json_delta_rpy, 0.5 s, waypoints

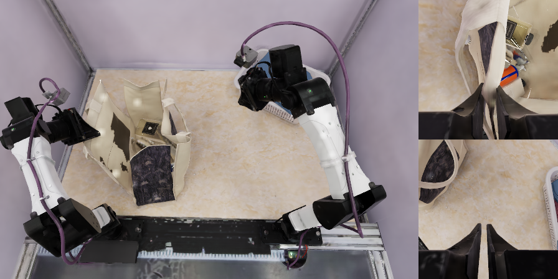R 313 -119 353, 51 62 -60, 77 -64 -1, 9. L 254 341 252, 67 -37 -65, -2 -88 48, 12. Camera -159 -41 965, 48 2 -88, 2 -100 -1

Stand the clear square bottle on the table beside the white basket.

{"right": {"position": {"x": -1.5, "y": 41.1, "z": 0.4}, "rotation": {"roll": 1.4, "pitch": -1.3, "yaw": 1.3}, "grip": 0.09}, "left": {"position": {"x": 0.2, "y": -0.8, "z": 0.2}, "rotation": {"roll": -0.2, "pitch": -0.2, "yaw": -0.2}, "grip": 0.00}}
